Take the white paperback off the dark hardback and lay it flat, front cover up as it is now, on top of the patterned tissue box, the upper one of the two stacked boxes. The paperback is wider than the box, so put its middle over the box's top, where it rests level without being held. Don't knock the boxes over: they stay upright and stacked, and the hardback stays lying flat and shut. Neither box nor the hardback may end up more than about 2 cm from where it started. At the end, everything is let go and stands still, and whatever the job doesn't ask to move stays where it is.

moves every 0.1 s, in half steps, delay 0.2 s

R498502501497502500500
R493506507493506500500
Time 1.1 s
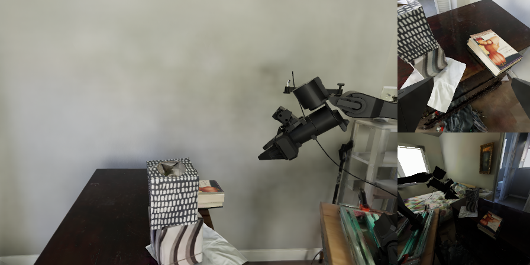C516 R546560413428563529538501593087

R486510515486512501500
R479516522478520501500
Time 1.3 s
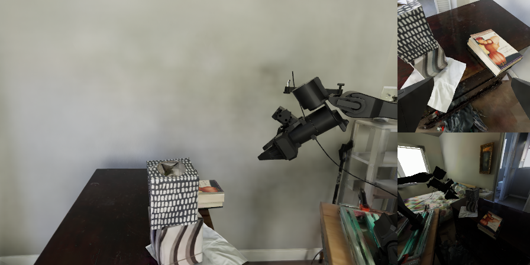C516 R545561413429564528539503592087

R474522529471526501500
R469528535467530502500
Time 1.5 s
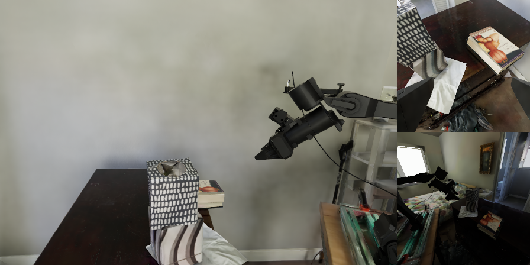C516 R543562415430566528545509589087

R467534543464536501500
R465540547460540502500
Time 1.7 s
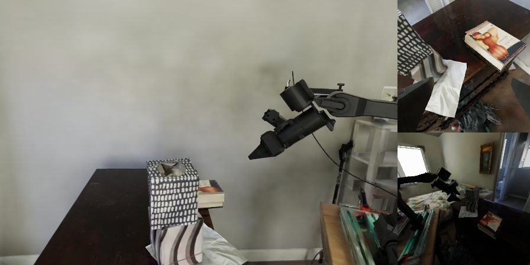C516 R540566419433569528554519582087

R463546551458544503500
R464554556457546502500
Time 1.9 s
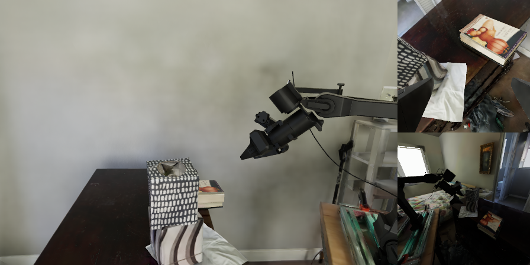C516 R537570424437573528565530570087

R465558557457548502500
R470562558457550502500
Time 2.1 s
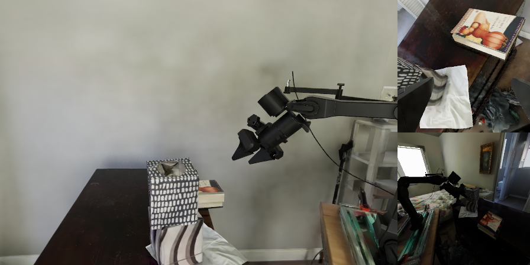C516 R533575429441576527575539554087

R475564558457552502500
R478566558460552502500
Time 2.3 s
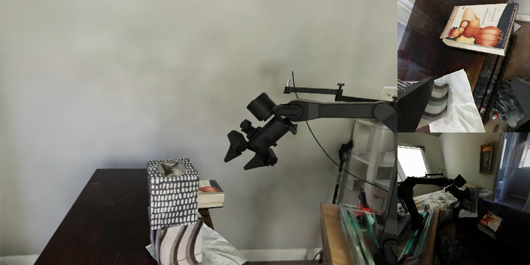C516 R530582435446580525582546533087

R481566556464550501500
R486564549467544502500
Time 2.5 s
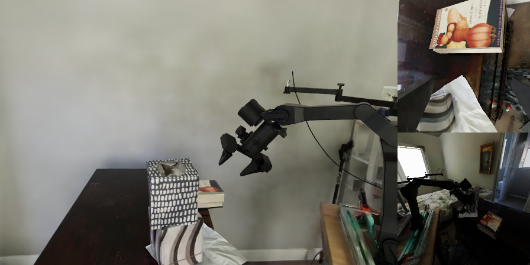C516 R528591442451584523587549505087

R490558544471540501500
R492552537474536501500
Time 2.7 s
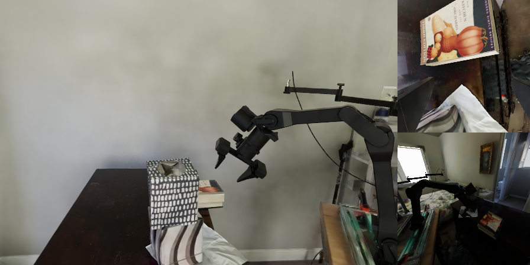C516 R527596445454586521587549490087

R495542531478530501500
R496532522486522501500
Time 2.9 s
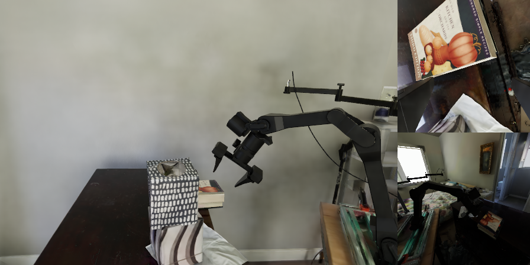C516 R527601449456588519584548475087

R498518514493514500500
R499508506497506500500
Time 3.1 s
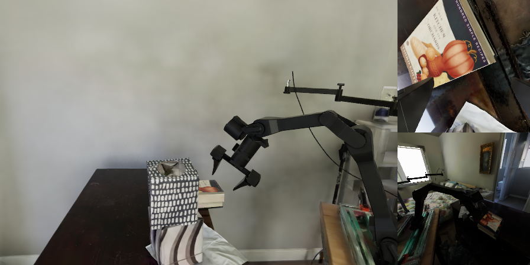C516 R526605451458589518582546465087

hold
hold
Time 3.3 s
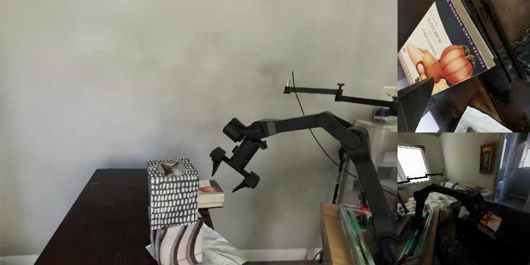C516 R526606452458589518581545462087

hold
hold
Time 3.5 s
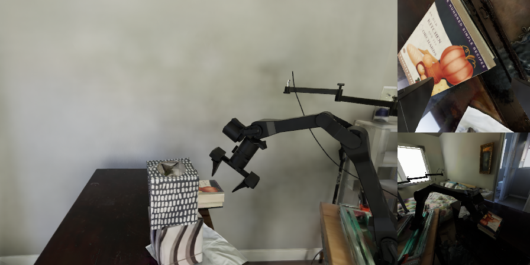C516 R526606452458589518581545462087

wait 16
R497510502
R492520503
R492530503
R492530503500500497500
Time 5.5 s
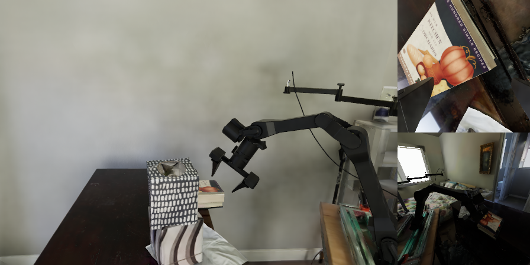C516 R525608453458589518581545462087

R494528505
R492528506
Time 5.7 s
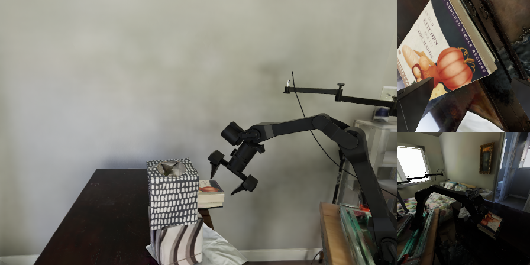C516 R525611453459589518581545462087

R494528505502500499500
R495522504
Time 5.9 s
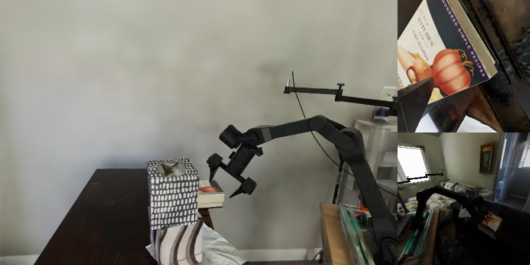C516 R524613453459589518581545463087

R498522501
R500526500
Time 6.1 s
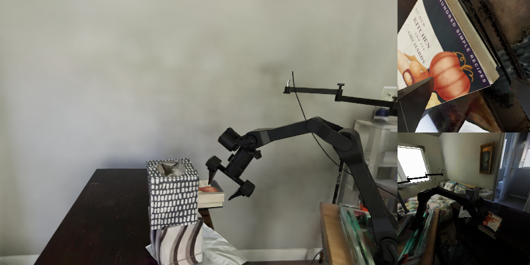C516 R524616454460590519582544463087

R500532500
R500528500
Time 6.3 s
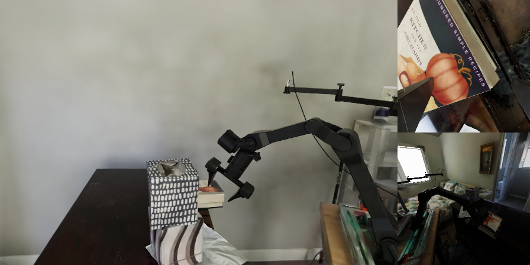C516 R523618454460590519581545463087

R508522497
R517528493
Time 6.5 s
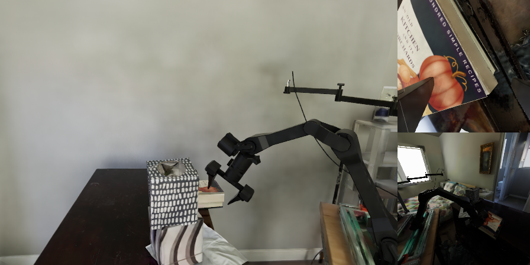C516 R523620454459589519581546463087

R517530493
R523524491
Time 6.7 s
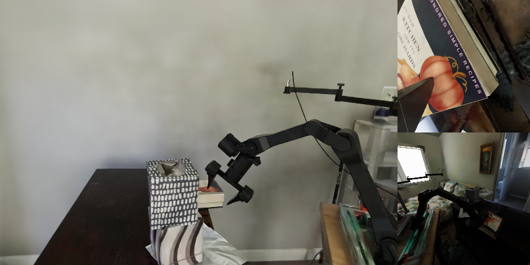C516 R523620454456588521580548464088

R534524485496500495500
R538522485496500495500
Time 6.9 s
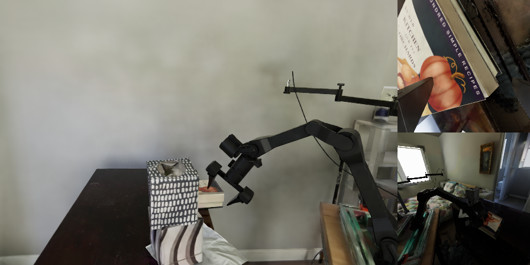C516 R523620454455587521579550464088

R528522487495500494500
R526520489495500494500
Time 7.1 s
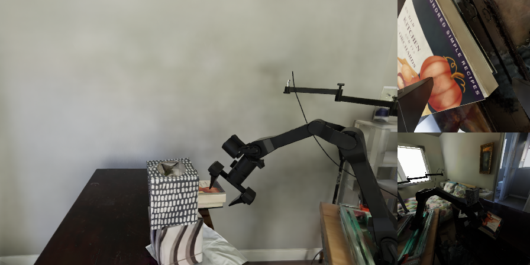C516 R526620453455586522579550465088

R529520486497500492500
R531518485498500494500
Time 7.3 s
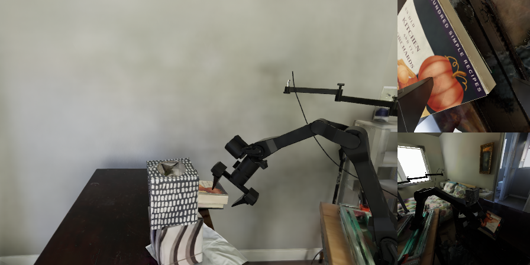C516 R528621453455587521579550464088

R527516486
R518516487496498495500
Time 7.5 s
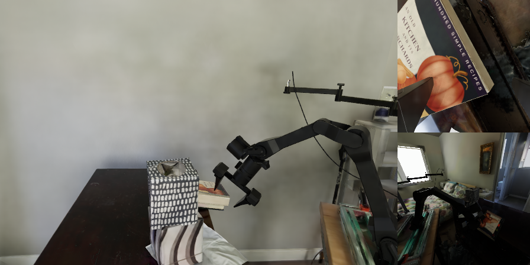C516 R531621452457587522580548464088

R512500489
R509484489
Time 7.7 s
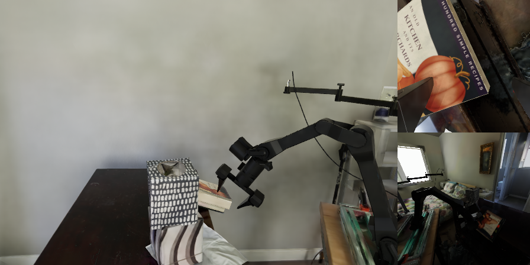C516 R533622452458588522580548463088

R504472492
R498466497
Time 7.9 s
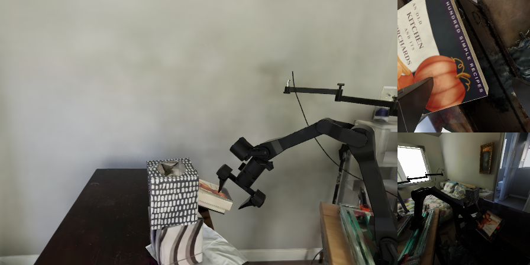C516 R534621450460589520581545463088

R496476501
R498492501
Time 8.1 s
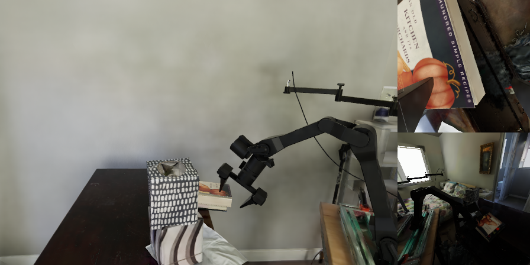C516 R534618450460590519582544464088

hold
hold
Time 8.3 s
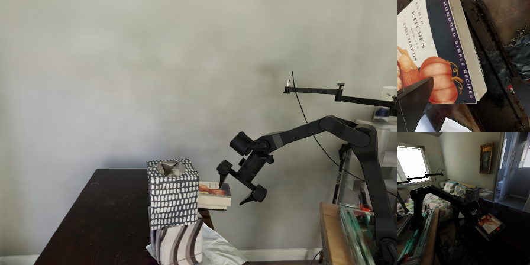C516 R533617450460590519582544464088

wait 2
R503500510504502509500
R506496523508504519500
R509496530511504522500
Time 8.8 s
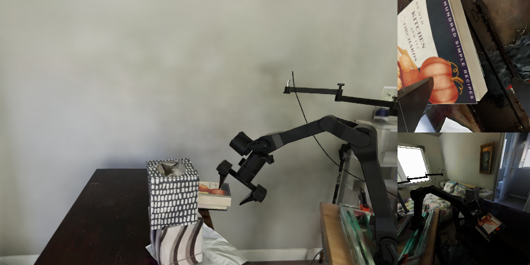C516 R534617450458589520581546464088

R506496523507504517500
R502498520507502513500
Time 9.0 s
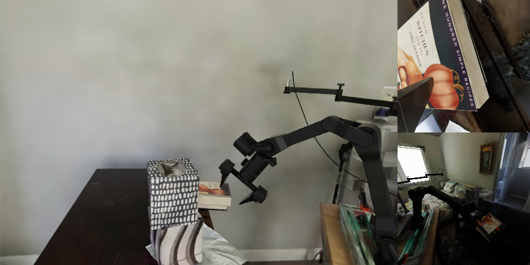C516 R535617454452584524576554464088

R500500524505502511500
R501500529507502513500
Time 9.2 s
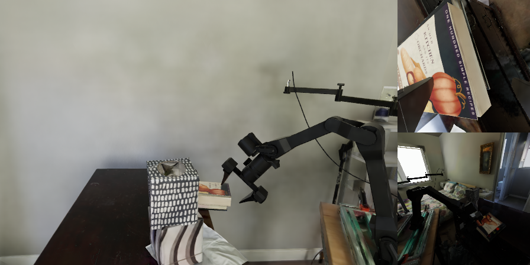C516 R535617455448582526574558465088

R503500532507502513500
R504502529507502513500
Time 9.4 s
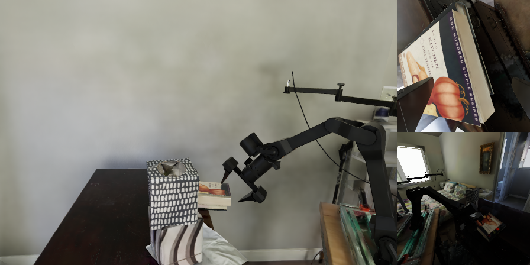C516 R535617459445579529570562465088

R504502529505502511500
R501500529505502511500
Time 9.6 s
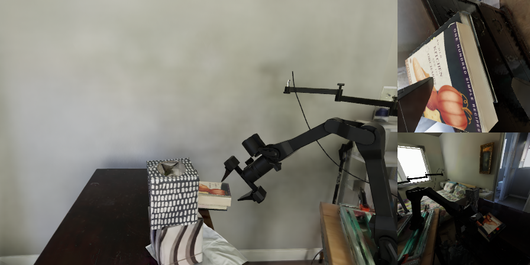C516 R535617461442575531567566466088

R498500528505502511500
R498502528507502513500
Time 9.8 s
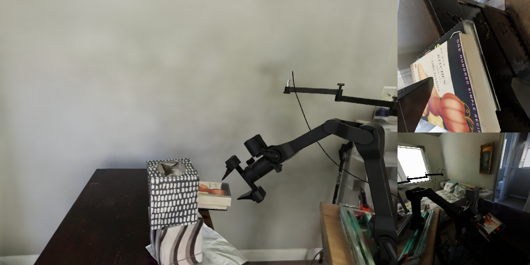C516 R535617464440573533565569467088

R498502528507502513500
R498502531505502511500
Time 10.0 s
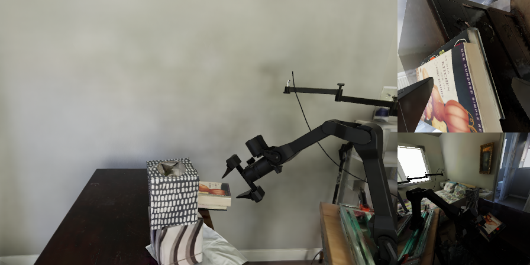C516 R535617468436568535560573468088

R498500531505502511500
R499500523504502509500
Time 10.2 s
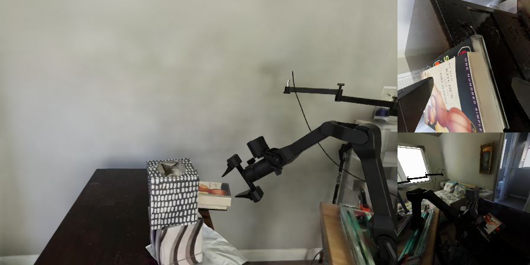C516 R535617470434566537558575469088

R499500523505502511500
R496500525506504515500
